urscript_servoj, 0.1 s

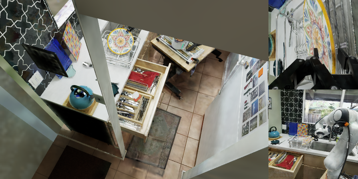R joints -9 -17 -21 -144 94 165 139, 488 -294 397, 81 -11 -57, -58 -26 -77, 41. Camera 1392 833 1693, -34 -39 -86, -75 66 -1
servoj([-0.1591, -0.2897, -0.3697, -2.5096, 1.6348, 2.8827, 2.4301])
rq_move(137)

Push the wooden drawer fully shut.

servoj([-0.2037, -0.4442, -0.3588, -2.6173, 1.4071, 2.8479, 2.5456])
rq_move(140)
